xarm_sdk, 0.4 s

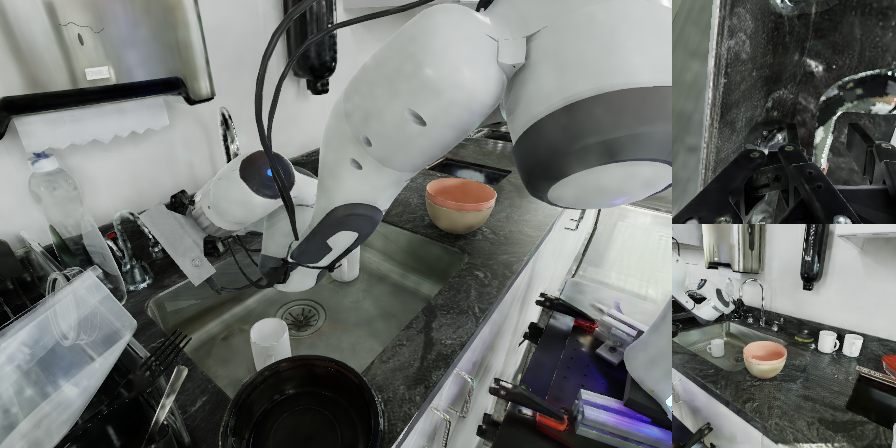R 780 310 211, 83 1 -56, 55 16 82, 39. Camera 152 579 570, 57 -66 -49, -76 -64 -3
arm.set_servo_cartesian([779.5, 309.6, 210.8, 124.3, 7.4, 95.5])
arm.set_gripper_position(384)

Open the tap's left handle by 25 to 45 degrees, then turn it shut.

arm.set_servo_cartesian([783.4, 310.5, 206.9, 125.4, 7.6, 95.2])
arm.set_gripper_position(391)
